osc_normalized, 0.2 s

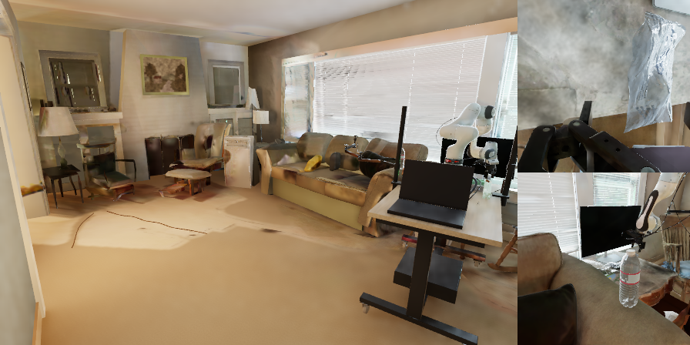R 580 -239 93, 19 -9 -98, 90 -39 21, 88. Camera -2720 -219 770, 77 60 -23, 61 -79 0

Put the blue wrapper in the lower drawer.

[0.002, 0.002, 0.000, 0.000, 0.000, 0.000, -0.99]
